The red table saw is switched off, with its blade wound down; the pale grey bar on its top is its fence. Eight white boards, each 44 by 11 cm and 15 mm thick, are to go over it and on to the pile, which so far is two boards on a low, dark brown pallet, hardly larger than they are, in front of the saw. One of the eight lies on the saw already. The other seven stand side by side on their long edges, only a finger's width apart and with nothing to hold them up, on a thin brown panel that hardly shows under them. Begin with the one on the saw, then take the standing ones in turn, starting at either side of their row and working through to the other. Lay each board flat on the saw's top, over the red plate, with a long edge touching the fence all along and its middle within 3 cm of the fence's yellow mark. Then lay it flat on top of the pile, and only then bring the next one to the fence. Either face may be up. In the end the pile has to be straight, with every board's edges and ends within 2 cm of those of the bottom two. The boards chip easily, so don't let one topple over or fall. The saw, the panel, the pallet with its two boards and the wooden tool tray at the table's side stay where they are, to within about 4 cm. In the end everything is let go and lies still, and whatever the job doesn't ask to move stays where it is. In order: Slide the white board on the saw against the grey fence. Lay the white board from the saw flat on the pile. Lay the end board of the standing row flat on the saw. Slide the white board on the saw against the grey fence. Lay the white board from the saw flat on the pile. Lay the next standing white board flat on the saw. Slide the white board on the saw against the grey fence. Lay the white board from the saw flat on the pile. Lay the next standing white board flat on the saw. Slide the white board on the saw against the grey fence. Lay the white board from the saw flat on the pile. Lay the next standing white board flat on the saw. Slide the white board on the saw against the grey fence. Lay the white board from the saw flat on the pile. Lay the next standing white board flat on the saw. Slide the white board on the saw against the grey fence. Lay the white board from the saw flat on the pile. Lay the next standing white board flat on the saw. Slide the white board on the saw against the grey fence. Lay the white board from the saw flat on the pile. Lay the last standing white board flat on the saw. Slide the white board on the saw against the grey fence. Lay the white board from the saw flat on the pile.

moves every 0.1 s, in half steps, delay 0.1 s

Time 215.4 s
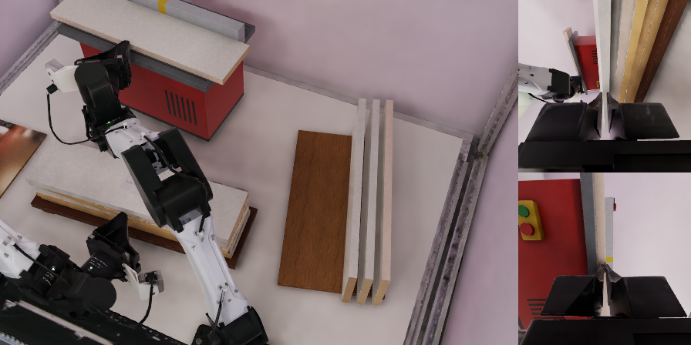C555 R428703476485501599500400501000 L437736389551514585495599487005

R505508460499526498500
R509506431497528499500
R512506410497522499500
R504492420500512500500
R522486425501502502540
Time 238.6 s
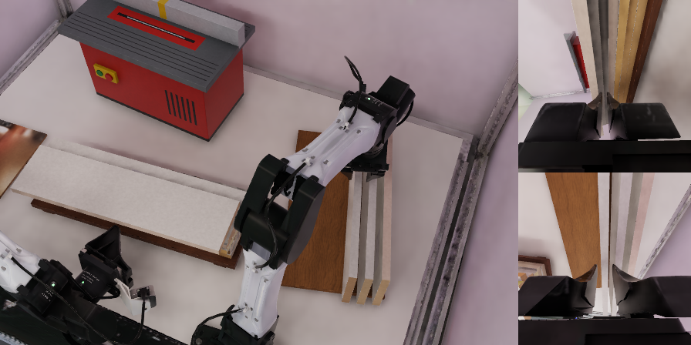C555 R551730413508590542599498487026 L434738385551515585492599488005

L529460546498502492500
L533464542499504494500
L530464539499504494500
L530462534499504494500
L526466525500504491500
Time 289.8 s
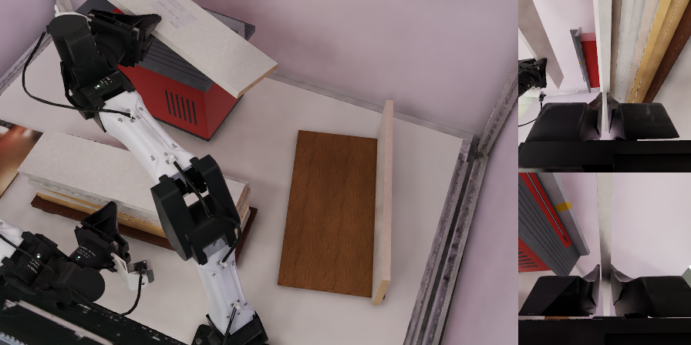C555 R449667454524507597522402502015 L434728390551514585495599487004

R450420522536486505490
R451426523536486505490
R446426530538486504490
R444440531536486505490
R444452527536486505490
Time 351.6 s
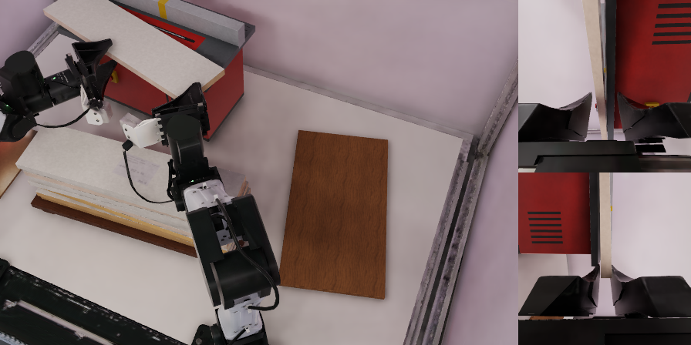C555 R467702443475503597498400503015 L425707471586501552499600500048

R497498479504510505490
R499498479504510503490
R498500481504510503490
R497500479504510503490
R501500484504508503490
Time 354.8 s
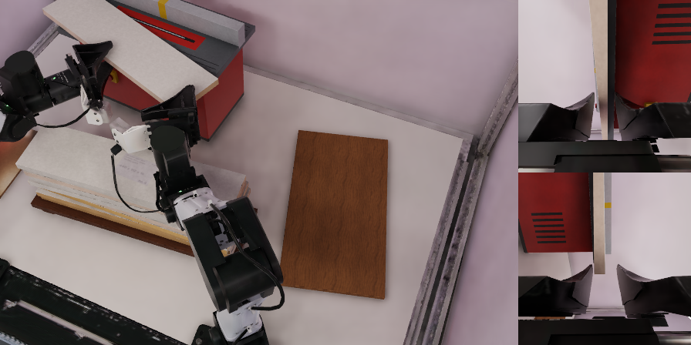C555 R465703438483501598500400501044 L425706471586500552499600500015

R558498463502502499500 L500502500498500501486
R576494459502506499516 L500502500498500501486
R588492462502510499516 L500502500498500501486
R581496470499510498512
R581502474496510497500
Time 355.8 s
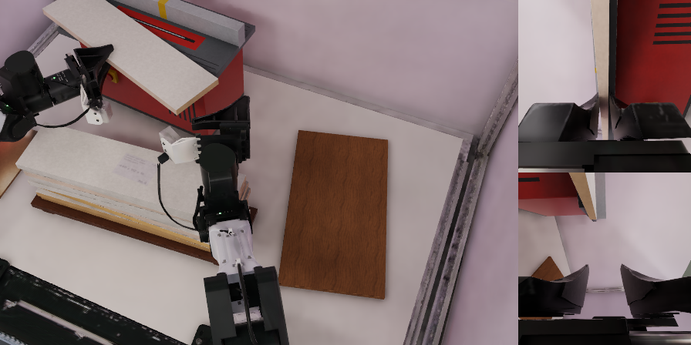C555 R493699427497498600500400498059 L425706471586500552500600500016

R567506501495518498500 L499478498
R569498496497520499500 L498458496511500495490
R574488493499520498500 L497436495516500492490
R592482489502526499500 L497414493522500490490
R575480490502522499500 L497414495523500489490
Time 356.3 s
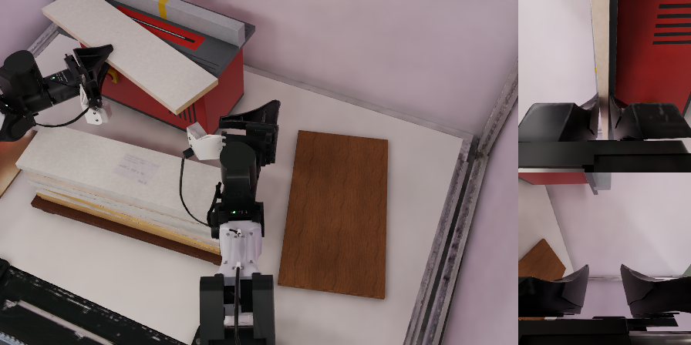C555 R510701425514502599500400502059 L425706470586502552499600499016

R570474489504520498500 L496386491532500483490
R573470485504522498500 L493356490541500478490
R590464479505528497500 L491328486548500475490
R572466483505522497500 L491330486548500475490
R541470494504512498500 L492332488550500474490
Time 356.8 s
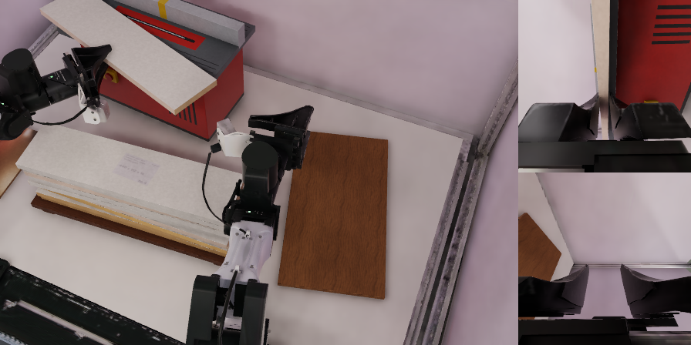C555 R524700421528503596500400503059 L424705470585504552498600497016

R516476501504504498500 L492334488550500474490
R510476502 L492336488549500472490
R510476502505504497500 L492336488549500472490
R512476501505504497500 L492336488551500471490
R510478502 L494342487549500472490
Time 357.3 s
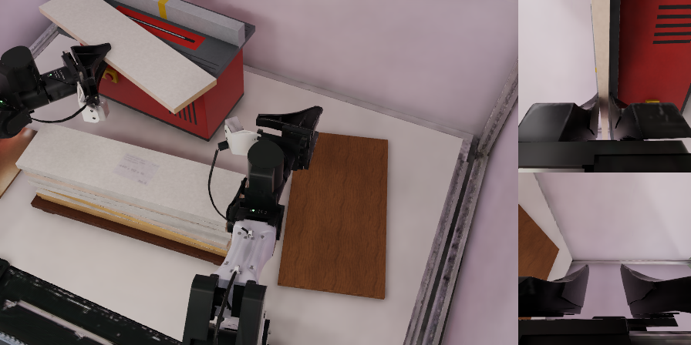C555 R525698421529502596500400502059 L424701470585502552498600500016

R511484499 L492364488543500475490
R536490487502510499500 L490372483542500476490
R561492475500520500500 L488382479538500477490
R579490466500526500500 L486382476538500477490
R557490475500518500500 L487400477533500480490
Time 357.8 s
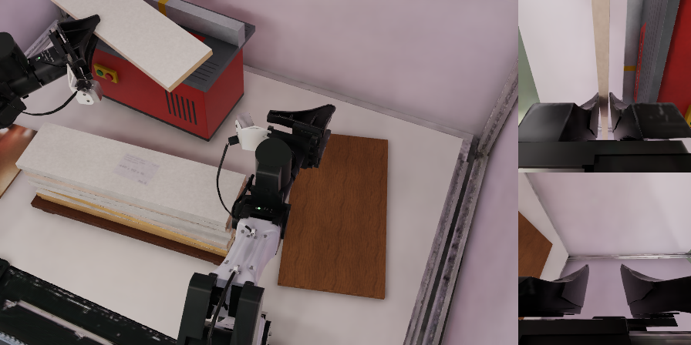C555 R532696419536501593500400501059 L423684469585486551506599516016

R553492472500518500500 L484400468530498479490
R557494466498520501500 L480404459525496479490
R572492456498526501500 L476404450523494478490
R554492465498518501500 L481422460519494480490
R552492464498518501500 L482442453507490481490
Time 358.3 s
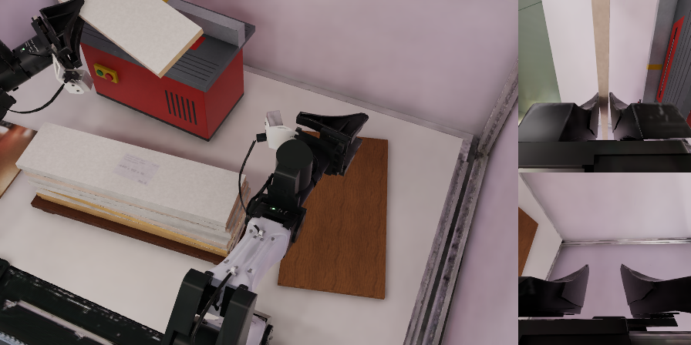C555 R547693411552500586500400500059 L419666462582471549515594530016

R552494460498520501500 L483464451495488485490
R564494449498524501500 L481478447486484485490
R568492443500526500500 L480496434475482485490
R564492440498526501500 L481518432462478485490
R544494457500518500500 L489544459461480492490
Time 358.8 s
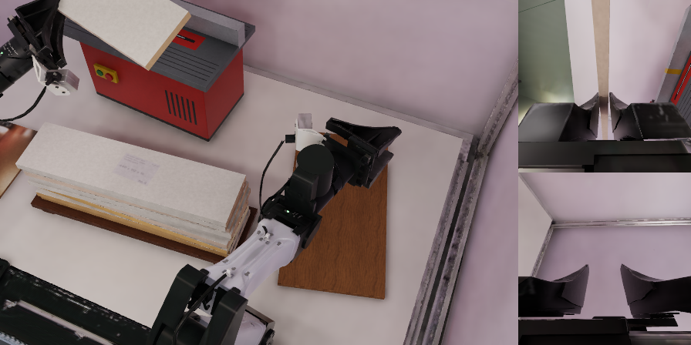C555 R558692402564500577500400500059 L417655448578465552522593530016

R531494467498514501500 L500576467450480497490
R524496475500510500500 L510600475442478504490
R516498483498506501500 L520618468434476510490
R509500491 L528616451435478513490
L518590469450480511490
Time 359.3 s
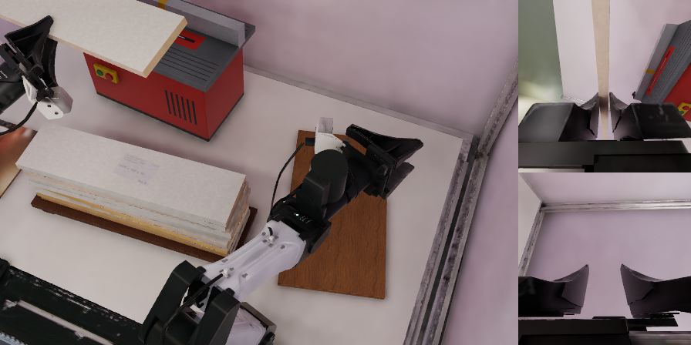C555 R565691396571501570500400501059 L418662432573481566521598505016

L510574471456474510490
L509564467460472508490
L510558464463472507490
L524566449466476512490
L529578444469474519490
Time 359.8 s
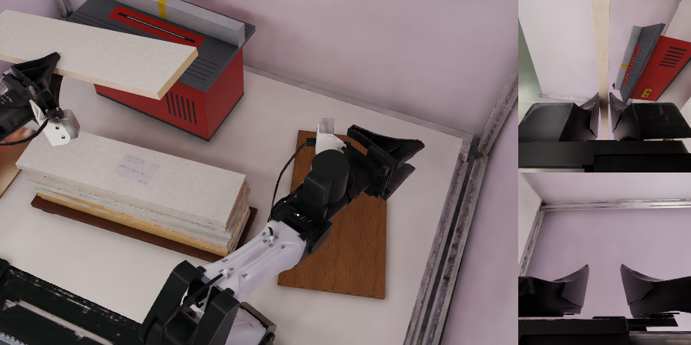C555 R565691396571501570501400501059 L418668423568498573516598488016

L528582442471470523490
L531578434478470524490
L529574431484468523490
L525568432489466523490
L526574434497468521490
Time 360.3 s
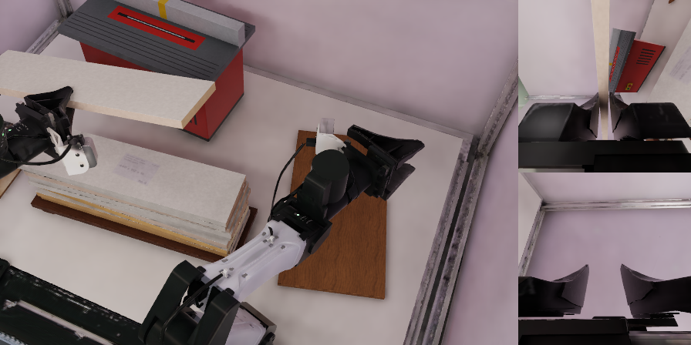C555 R565691396571501570501400501059 L425674409562515577508596475016

L525578437505468520490
L510574460510472517490
L503578474514474515490
L496580487517476512490
L491582495520476508490
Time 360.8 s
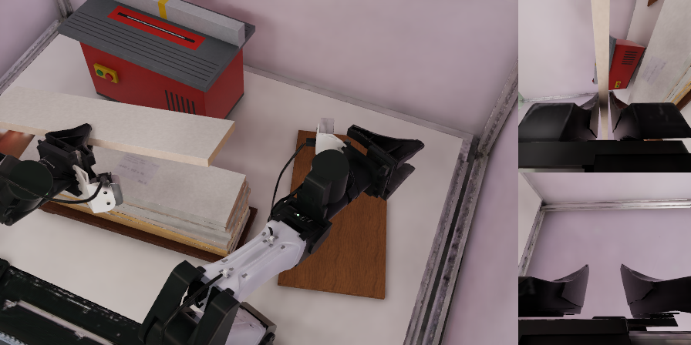C555 R565691396571501570501400501059 L432683398557523579505595469016

L491596495521480512490
L492608497523482516490
L493606499522482514490
L492602497521484512490
L490600498522484509490
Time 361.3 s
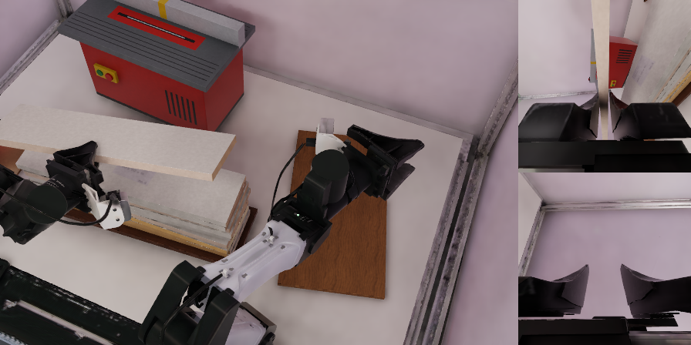C555 R565691396571501570501400501059 L433694396555522580505596471016

L489602496523486511490
L490602494525488515490
L489598492524492517490
L489592492524494517490
L487584495524494517490
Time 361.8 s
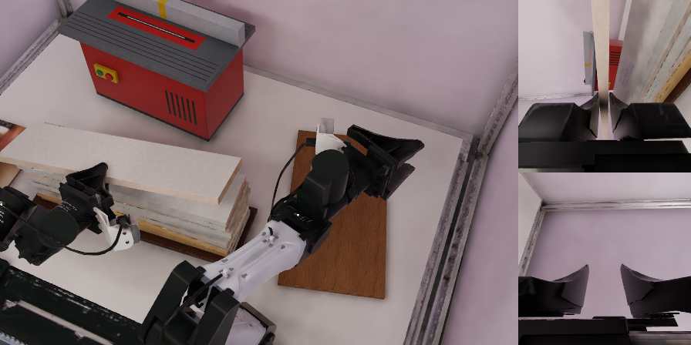C555 R565691396571501570501400501059 L435707394558520579503596474016

L484568499523492516490
L482564500521492516490
L480562501521492516490
L479564501521492516490
L479568501523492520490
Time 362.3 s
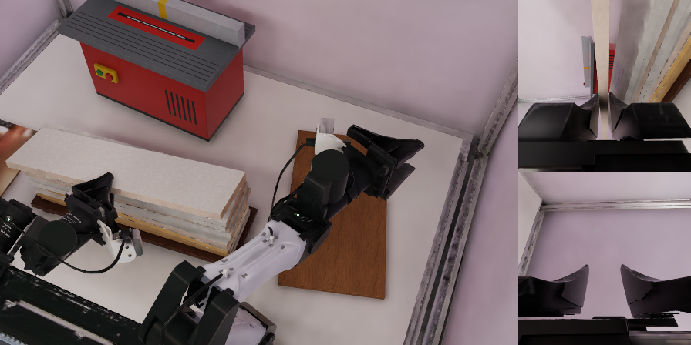C555 R565691396571501570501400501059 L436711392560517578504597476016

L478568504521490521490
L477566502520490519490
L475566503520490519490
L473562504520490519490
L472558507518490518490
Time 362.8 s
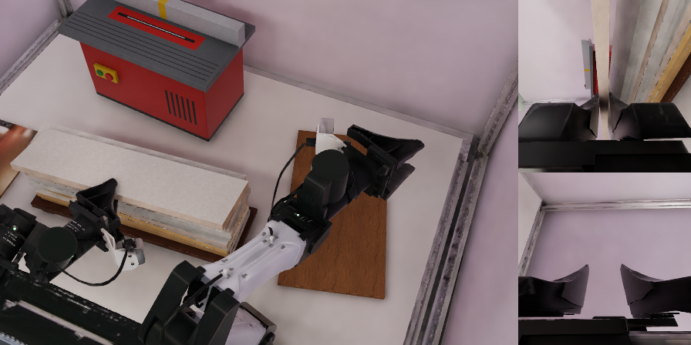C555 R565691396571501570501400501059 L437714391561515577501598480016

L473552509517488516490
L471550509514488515490
L470552508515488517490
L469554508515488517490
L471552509515488517490
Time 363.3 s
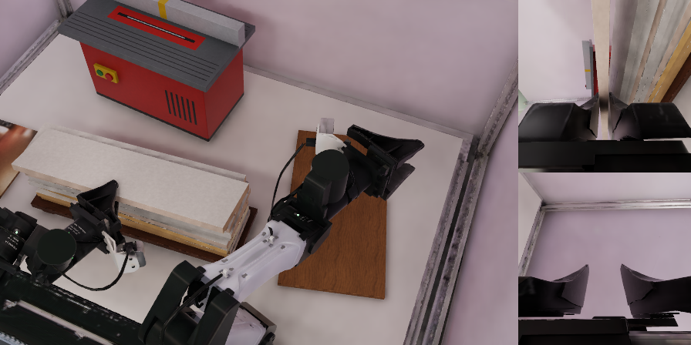C555 R565691396571501570501400501059 L437716391561514578499599483016

L476534509510490511490
L484510508503492501490
L488508508
L491508504
L495508503
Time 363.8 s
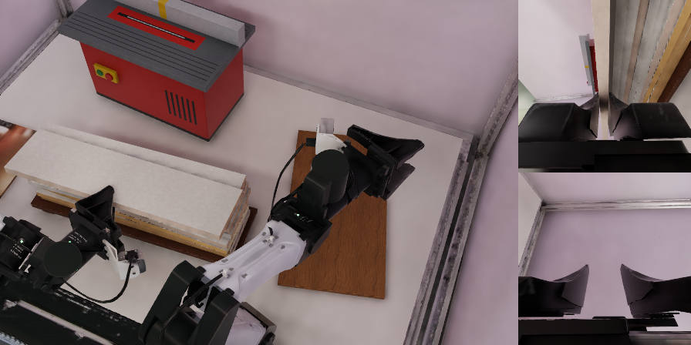C555 R565691396571501570501400501059 L434719392557513581496599487016

L496506502
L498506501
L500506500
L501506502
L502506499
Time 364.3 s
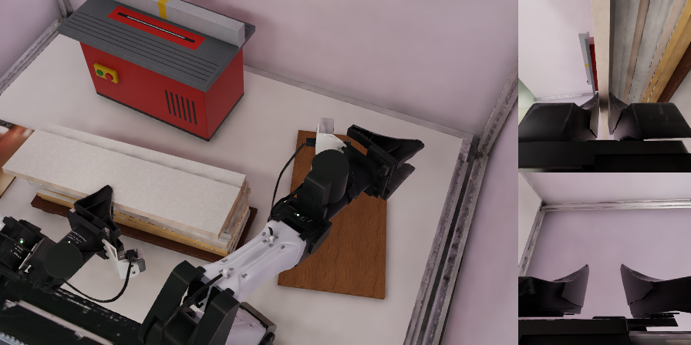C555 R565691396571501570501400501059 L433720392556513582496599487016

L502506499
L502504499
L502504499
L504504498
L504504498
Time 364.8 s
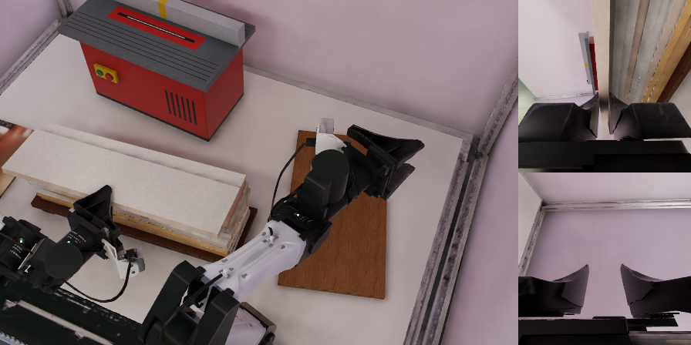C555 R565691396571501570501400501059 L433720392556513582496599487016

L505504497
L504504498
L505510497500504500537
L505516497500504500537
L505518497500502500534
L509512496
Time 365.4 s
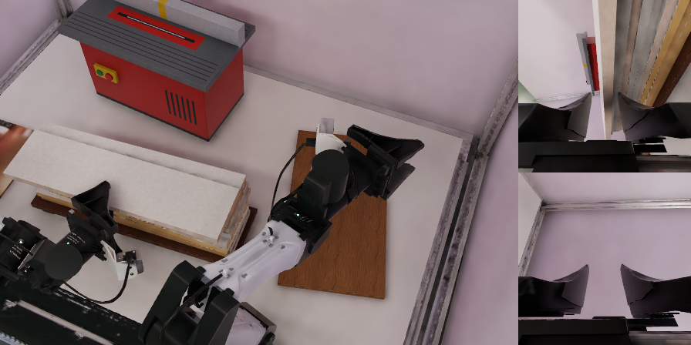C555 R565691396571501570501400501059 L432722393556514581494599487052

L511508495
L510504497
L510500489
L510498480502498499500
L513498458503496501500
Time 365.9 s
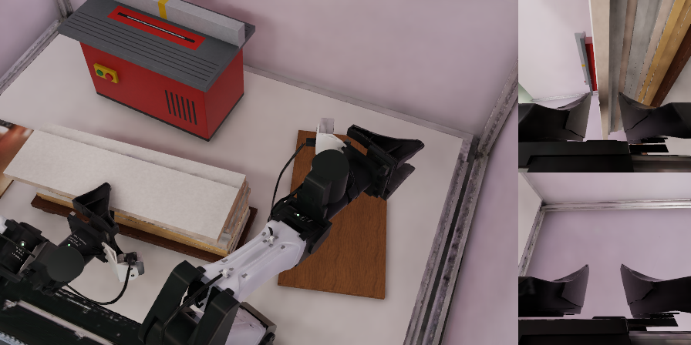C555 R565691396571501570501400501059 L432724392556514581495599486052

L517494439503492501500
L517484439504490498500
L508484452506488499500
L492486479510490502460
L488482494512492503460
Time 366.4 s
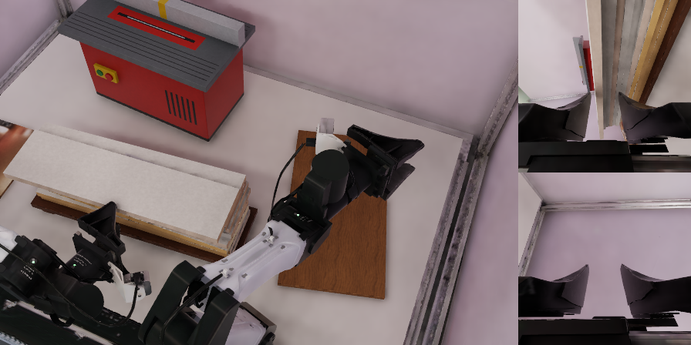C555 R565691396571501570501400501059 L436725383555517582495598482047

L493480499512494501466
L501476497510496497494
L506472499509498496500
L508472503509498496500
L512468516509498496500
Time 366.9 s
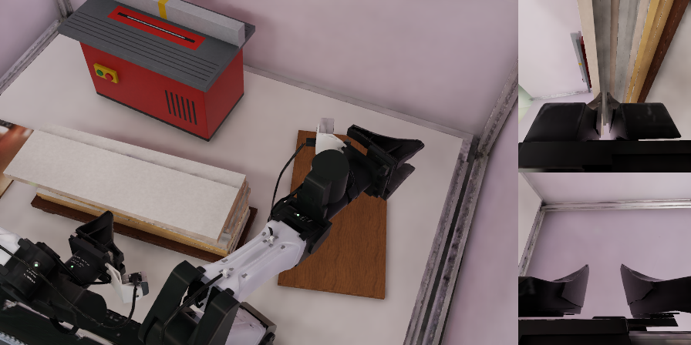C555 R565691396571501570501400501059 L434726383553518583493598483006

L510466531509496496500
L519464540509496496500
L531458545506496495500
L535460545506498495500
L531460545506498495500
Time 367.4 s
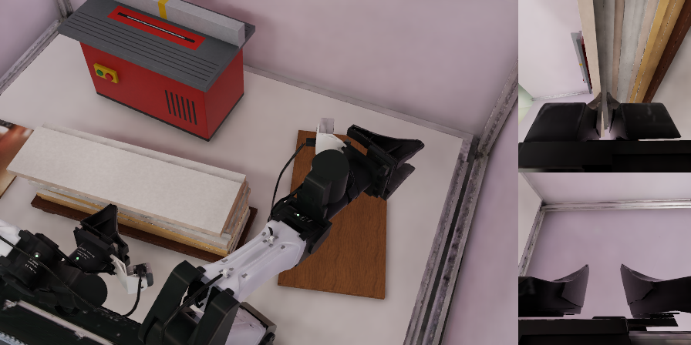C555 R565691396571501570501400501059 L436725389552516584493599485006

L521464543505500496500
L516468539505500496500
L508474531
L503478525
L501482520
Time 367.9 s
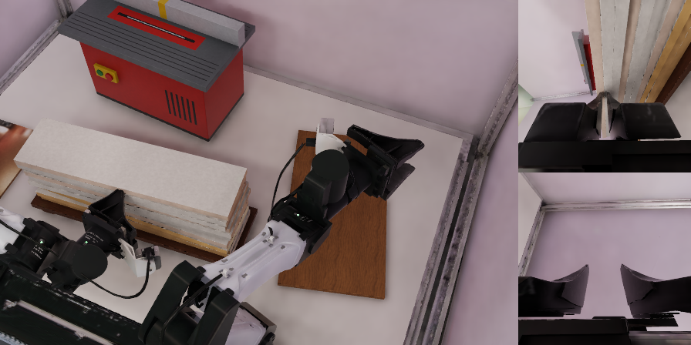C555 R565691396571501570501400501059 L437724395552515584494599486006

L499484516
L499484516
L498484514
L496480506
L496476500
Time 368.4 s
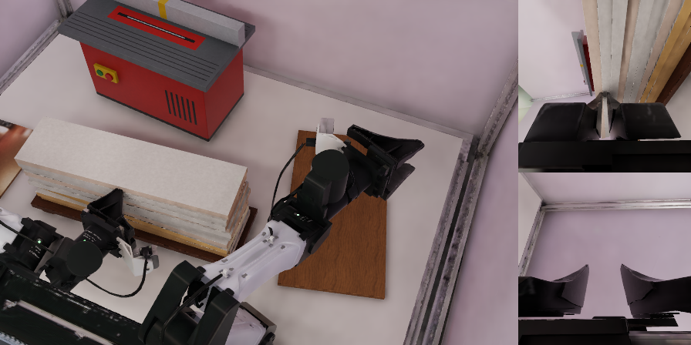C555 R565691396571501570501400501059 L436725396553515584494599486006

L489466486
L483458468
L475432461503498496540
L476406454504498494540
L473386466504496494540
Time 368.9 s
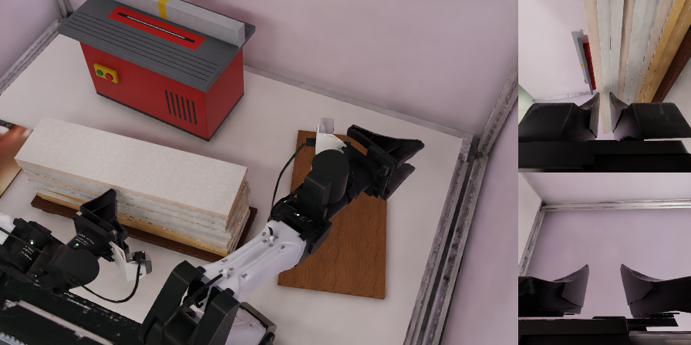C555 R565691396571501570501400501059 L434721391554517583492599485044

L469380477506494495516
L470400488508492498512
L474418492510494502500
L481444498510494502500
L487460500510496502500
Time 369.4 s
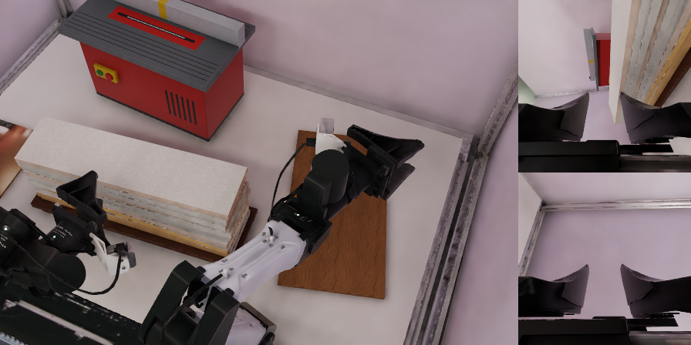C555 R565691396571501570501400501059 L430707388552517583494598483060

L493466499508498498500
L498466496507498497500
L502464495505498493500
L503464496507498492500
L505466496505498493500
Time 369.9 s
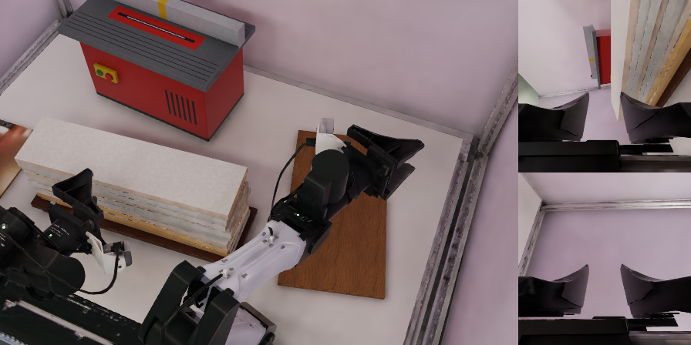C555 R565691396571501570501400501059 L429706388551517584493599485060

L504476498505498496500
L504484498
L502492499
hold
hold
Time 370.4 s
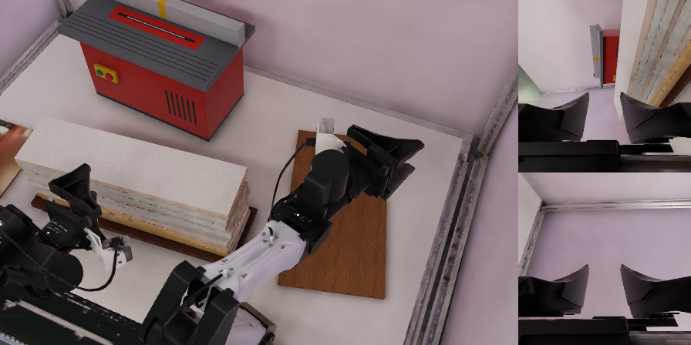C555 R565691396571501570501400501059 L429702388551513585496599487060

L500504500
L500504500
L500504500
L500504500
L502504499
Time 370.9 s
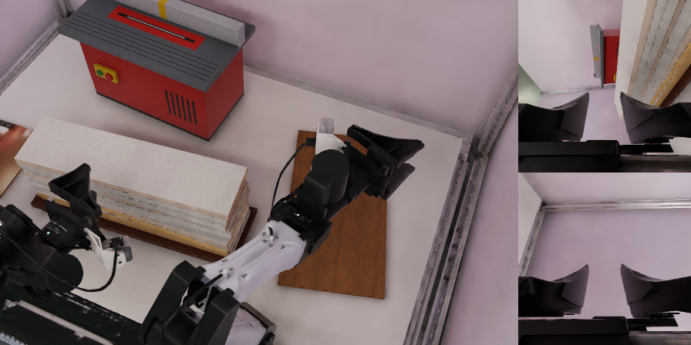C555 R565691396571501570501400501059 L429702388551513585496599487060

L502504499
L502504499
L502504499
L502504499
L502504499
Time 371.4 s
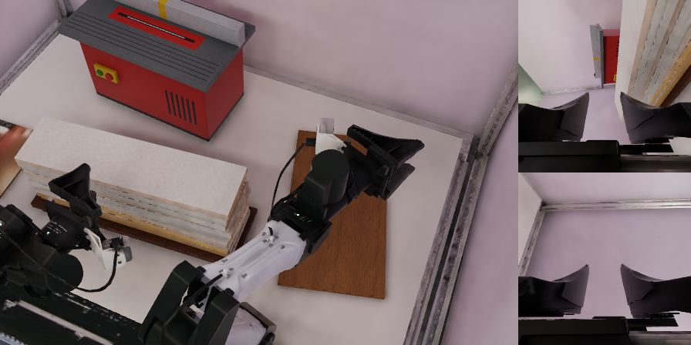C555 R565691396571501570501400501059 L429702388551513585496599487060

L502504499
L502504499
hold
hold
hold
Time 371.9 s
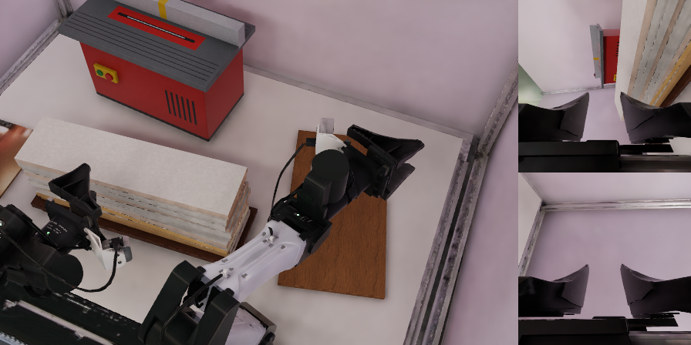C555 R565691396571501570501400501059 L429702388551513585496599487060

done
